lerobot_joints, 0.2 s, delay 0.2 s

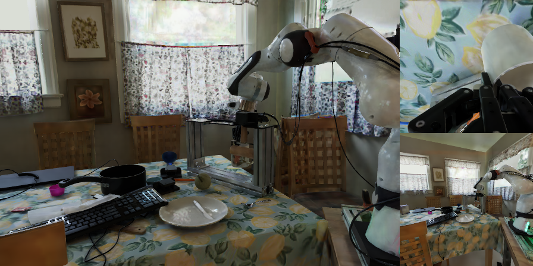R joints -48 47 -9 -74 28 117 -102, 484 -559 134, 23 20 -95, -58 81 2, 6. Camera 259 703 416, 30 -94 -17, -95 -30 -3
{"j1.pos": -48.3, "j2.pos": 47.1, "j3.pos": -8.7, "j4.pos": -74.1, "j5.pos": 27.6, "j6.pos": 116.8, "j7.pos": -102.2, "grip.pos": 7}

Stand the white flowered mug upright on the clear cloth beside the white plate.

{"j1.pos": -48.4, "j2.pos": 47.2, "j3.pos": -8.6, "j4.pos": -73.6, "j5.pos": 27.6, "j6.pos": 117.0, "j7.pos": -102.2, "grip.pos": 0}
